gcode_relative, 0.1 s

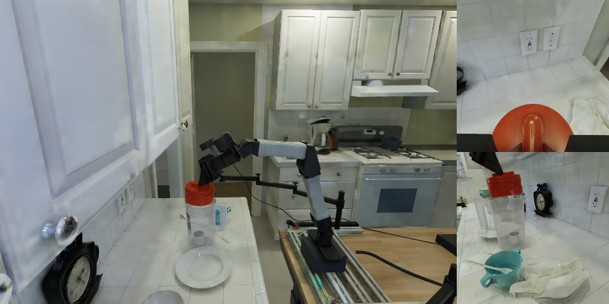R 520 -40 498, 81 -31 -50, -36 -93 -1, 23. Camera 464 861 871, -6 -96 -26, -100 6 0

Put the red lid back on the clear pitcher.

G91 G1 X-0.3 Y0.2 Z-0.8 A-0.1 B0.1 C0.1 S11.6
